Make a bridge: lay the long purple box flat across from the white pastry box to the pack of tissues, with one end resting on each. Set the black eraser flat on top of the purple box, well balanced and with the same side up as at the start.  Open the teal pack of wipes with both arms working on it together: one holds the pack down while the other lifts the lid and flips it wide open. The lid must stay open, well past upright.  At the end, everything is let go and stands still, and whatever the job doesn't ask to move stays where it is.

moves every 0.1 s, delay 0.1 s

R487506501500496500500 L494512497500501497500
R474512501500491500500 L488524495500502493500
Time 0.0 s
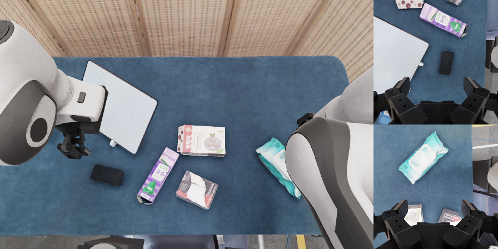C568 R565640288498600498491497400085e557555172 L441640301501600498493499400085e433554183

R461518502500487500500 L482536492499504490500
R453524502500485500500 L479545488499505487500
R452527501500484500500 L479549487498505486500
R464523501500487501500 L486539490499504489500
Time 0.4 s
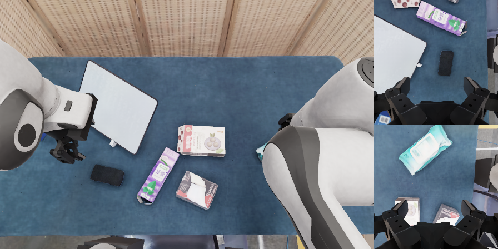C568 R555643289499600498502498400085e559555172 L435648299509600498490499400085e431554184

R465523501500487501500 L487538491499504489500
R464523501500486501500 L487539491499504489500
R458526502500484501500 L484543490499504487500
R466522501499487501500 L487536492499503489500
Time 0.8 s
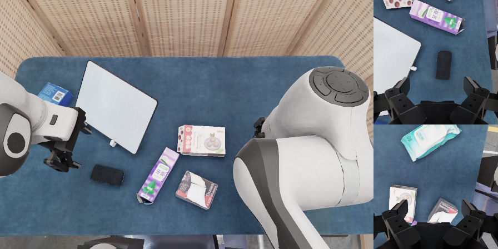C568 R544648289500600499514499401085e561554175 L430658296519598496486499401085e428553187

R464523501499487501500 L486538491498503489500
R463524501499486501500 L486539492498504489500
R457526502499485501500 L484544491498505488500
R465523501499488501500 L488537493498504490500
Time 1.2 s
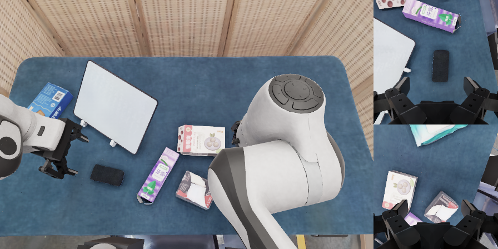C568 R533653289500600499527499404085e562552180 L425668293530595495483500401085e426551193

R464523501499487501500 L490534494498503492500
R462523502499486501500 L492530495498503493500
R457524502499485501500 L492529496499504492500
R464520502499488501500 L494523498499503494500
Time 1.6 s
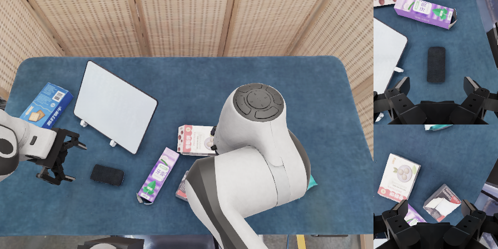C568 R523658289501600500539499408085e561550186 L421677291537592492480500402085e424549202

R461521503498487501500 L496516500499502496500
R459521505498486501500 L499509503
R454523505498484501500 L501504504
R461520504498488501500 L501503504
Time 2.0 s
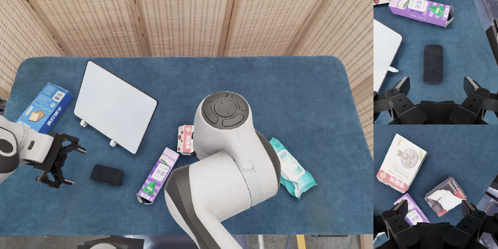C568 R512663289501600500550500413085e559548193 L419681289540591491479500402085e423548207

R461522504498487501500 L502503504
R460524505498486501500 L501503502
R456527505499484501500 L500503501
R464524504499487501500
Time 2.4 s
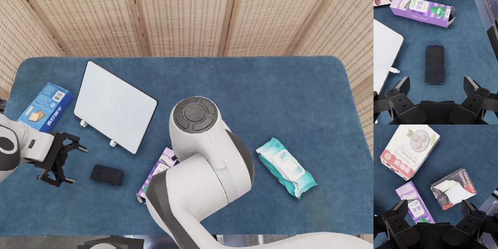C568 R501668289500600500560500420085e556547201 L419681290541591491478500402085e423548209

R466528504499486500500
R467532505499485500500
R464537506499483500500
R470532505499486500500
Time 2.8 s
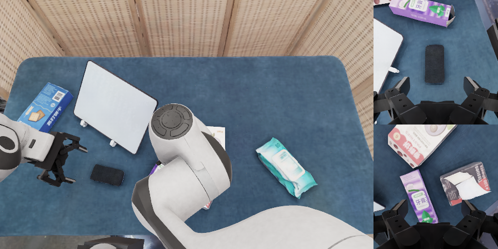C568 R492675289500600501570501429085e552547210 L419682290541591490478500402085e423548210

R472536504498486500500
R474537504498486500500
R476538504499486500500
R477536504499487500500
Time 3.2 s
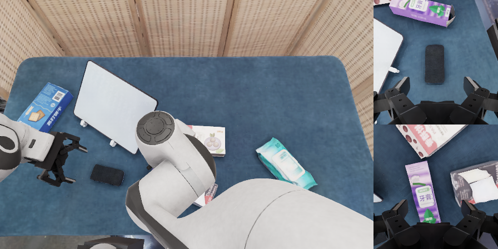C568 R485683290500600501578500438085e547548221 L419682290541591490478500402085e423548210

R482529503499489500500
R485525503499491500500
R487521503499492500500
R488518502499493501500
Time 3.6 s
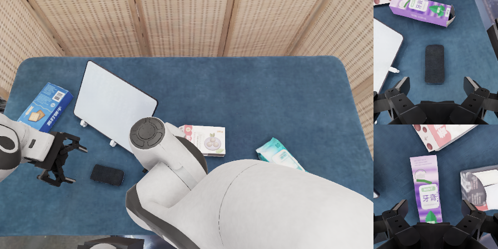C568 R481691290500600500584500445085e543551229 L419682290541591490478500402085e423548210

R490517502499494501500
R491516501500494501500
R492516501500494500500
R492515501500494500500
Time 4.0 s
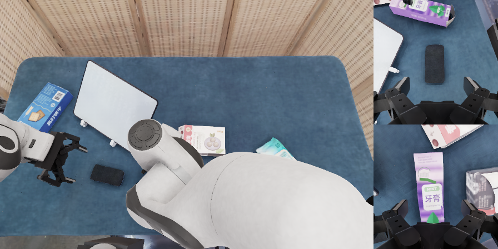C568 R479694290500600500586500449085e542552233 L419682290541591490478500402085e423548210

R492515501499495500500
R493512502499496500500
R495510502
R496508503
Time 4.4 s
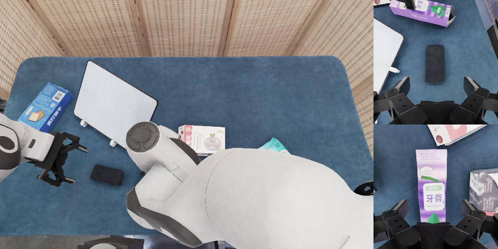C568 R477696290500600500588500452085e541553235 L419681290541591491478500402085e423548210

R497506502
R497506502
R498506502
R498506502
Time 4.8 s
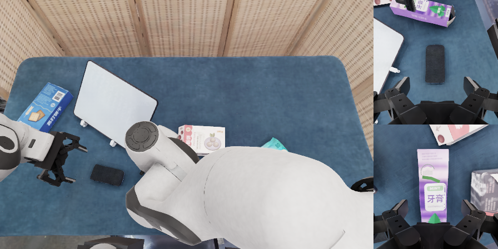C568 R477697290500600500588500452085e540554236 L419681291541591491478500402085e423548209

R499504501
R499502501
hold
hold
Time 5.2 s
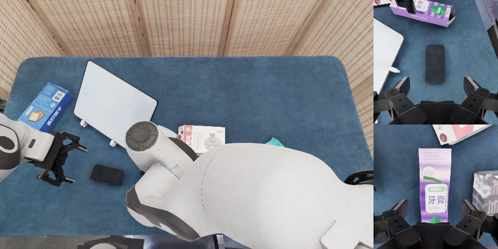C568 R477698290500600499589499454085e540555238 L419681291541591491478500402085e423548209

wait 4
R501506499
R500513499
R499519499
R499524498
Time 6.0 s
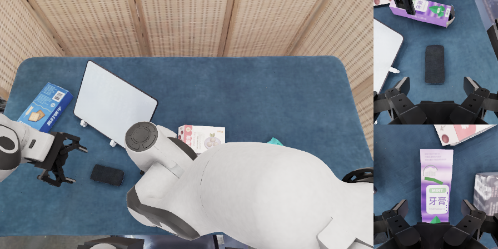C568 R476699291500600500589500455085e539555239 L419681290541591491478500402085e423548209

R498524498
R497522498500503500500
R496516499500503500500
R496511500500503500500
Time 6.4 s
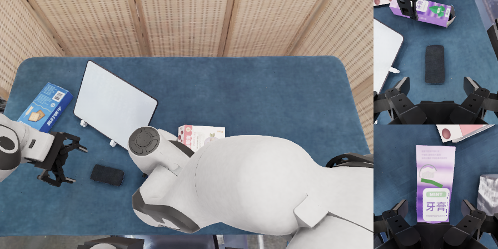C568 R477706290500600500590499456085e537557243 L419681290541591491478500402085e423548209

R496506500500503501491
R497503501500503501491
R497502501500503500460
R498502500500503500460
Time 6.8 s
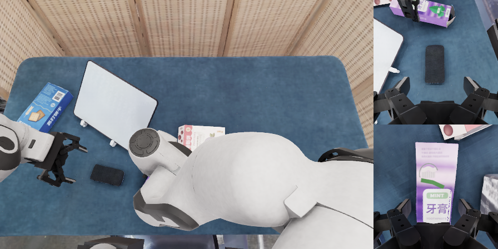C568 R476707290500600499590500456074e536559244 L419681290541591491478500402085e423548209

R498502500500503500460
R499502500500503500460
R499501500500502500460
R499502499500501500460
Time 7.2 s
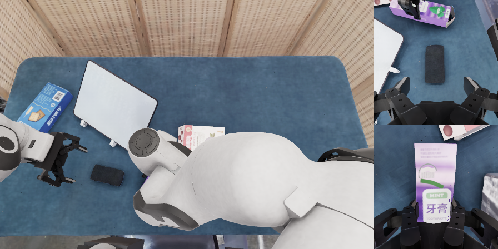C568 R476707291500600500589500454044e536559244 L419681290541591491478500402085e423548209

R499502499500501500460
R499502499500501500460
R499502499
R500502499
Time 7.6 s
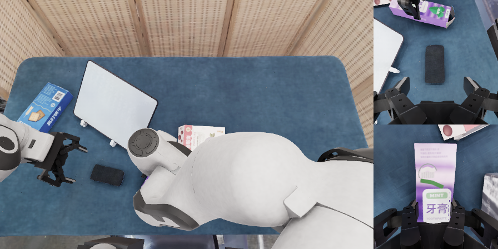C568 R476707291500600500589500454044e536559244 L419681290541591491478500402085e423548209

R500502499
R500502499
R500490499
R500478499
R504464500499496500490
R507449500498493501490
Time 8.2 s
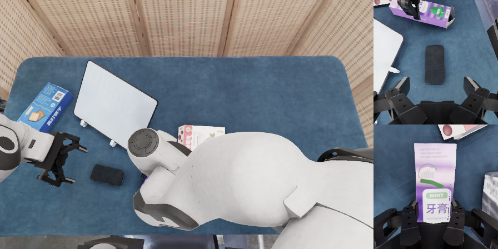C568 R475707291500600500588500453044e536558244 L419681290541591491478500402085e423548209

R513440502498490500490
R526440504499488500490
R537444505499486500490
R542453502498486500490
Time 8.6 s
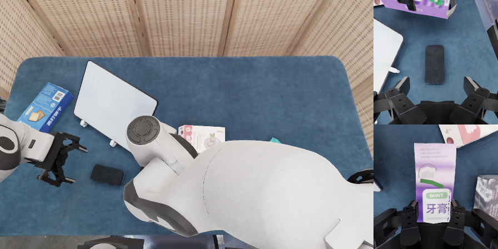C568 R476695293498600498591501459044e541554237 L419681290541591491478500402085e423548209

R550468501498487499490 L504507500
R554480500498487499490 L508515499
R556489499497488499490 L511522499
R556493499497488500490 L516532500
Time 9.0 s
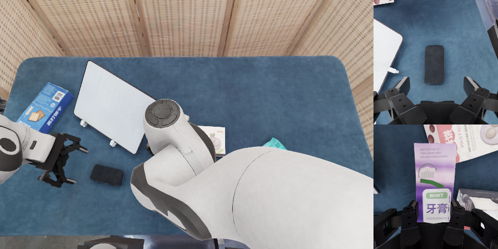C568 R487688297498600497595501469044e546551230 L420683290542591491479500402085e423548210

R552493500497489500490 L516537500
R545492499498490500490 L514538500
R538490498498491501490 L510536500
R528489495498492501490 L505529500499503501500
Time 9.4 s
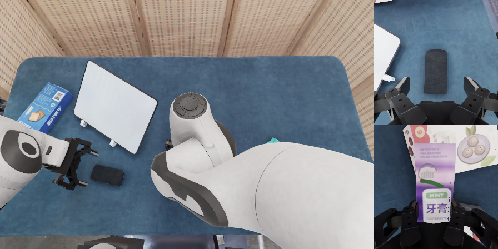C568 R501690300499600494597500476044e548550229 L426691289542590492480501402085e423547217

R524489494499493501490 L503524501
R521488493499494500490 L502520502
R520488492499495500490 L501518503
R519488493499495500490 L501516503
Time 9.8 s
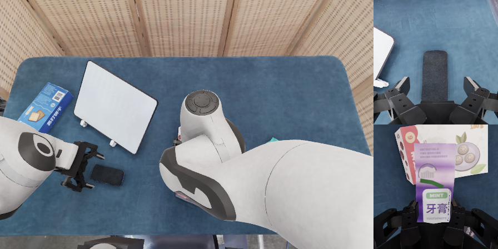C568 R506690301499600493598500480044e549550229 L428696289542590491480500402085e425547225

R519488493499495500490 L500516503
R519488493499495501490 L500515503
R519489493499495501490 L501515503
R517488493499495501490 L500513504
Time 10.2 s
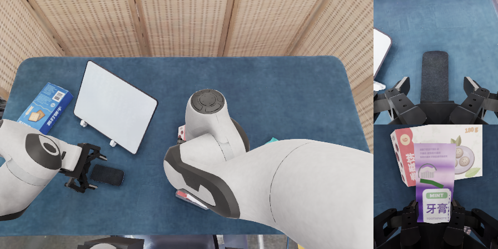C568 R509691302499600493598500482044e550550229 L430699288543590491480500402085e426548229

R513488492499496500490 L499510504
R510488491499497500490 L498508505
R508487491499497500490 L497506506
R508487491499497500490 L497505506
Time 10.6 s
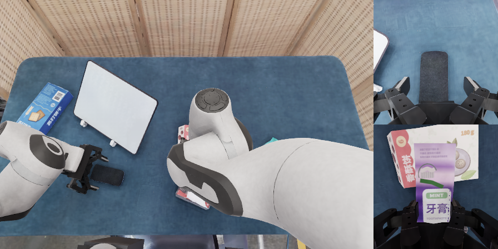C568 R511691302499600493599500483044e550550229 L430701288542590491480499402085e427548232

R508487491499497500490 L497505506
R506488492 L497505505
R504490495 L498504504
R502493497 L498503502
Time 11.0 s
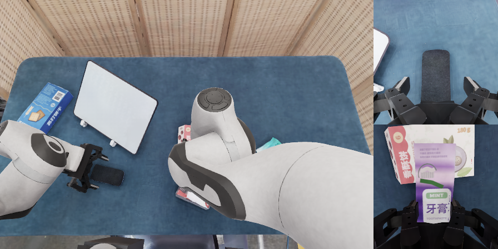C568 R513689301499600491599499485044e551549227 L430702289542590491478500402085e428548233

R500497499
hold
R498502501
R498503501 L501498500
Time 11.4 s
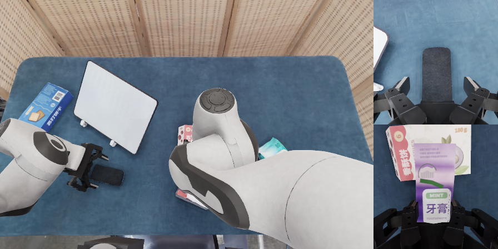C568 R513687300499600492599500486044e551548224 L429703289541591490477499403085e429549236

R498502502 L501498500
R499502502 L501498500
R499502502 L501498500
R499502502 L501498500
R498502502 L502498500
R498502502 L502498500
R498501502 L502498500
R498501503 L502499499
R498500503 L501499499
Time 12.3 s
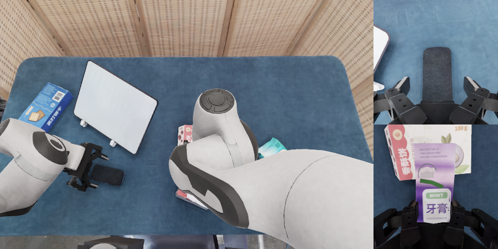C568 R513688299499600492599499486044e551548224 L429702290541591490478500403085e429549235

R498500503 L501500498
R499500502 L501500498
L501500498
L501500498
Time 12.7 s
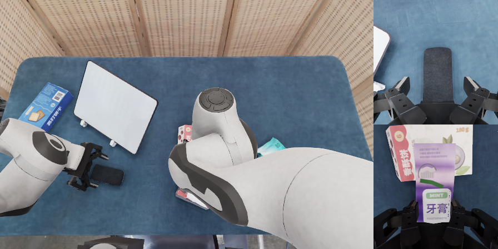C568 R513688300499600492599500486044e551548225 L429702290541591491478500403085e429549235

L501500498
hold
hold
hold
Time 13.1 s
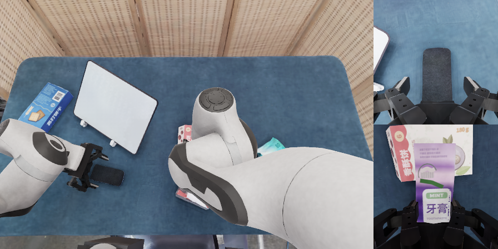C568 R513688300499600492599500486044e551549225 L429702289541591490478500403085e429549235

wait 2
R500504500 L503506499
R500507500 L506513498
R500511499 L507517497
R501513499 L506522497
R501513499 L502522498499502503500
